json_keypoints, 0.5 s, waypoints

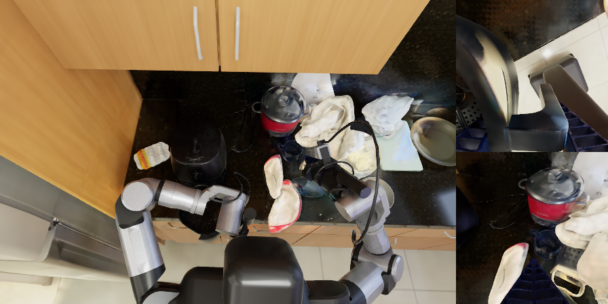R 482 -233 232, 76 34 -55, 40 -91 0, 0. L 250 37 81, 7 -2 -100, -47 -88 -1, 69. Camera 57 36 1122, 44 2 -90, 3 -100 -1
{"right": {"points": [390.2, -273.2, 298.6, 477.7, -223.5, 232.5, 485.8, -241.8, 232.5]}, "left": {"points": [242.0, 39.9, 200.5, 228.9, -2.0, 80.2, 270.9, 76.9, 81.3]}}

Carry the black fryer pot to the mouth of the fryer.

{"right": {"points": [422.4, -217.8, 327.0, 504.0, -155.4, 264.2, 514.5, -172.5, 264.2]}, "left": {"points": [204.7, 103.1, 202.5, 185.7, 86.1, 82.8, 228.2, 109.0, 82.5]}}
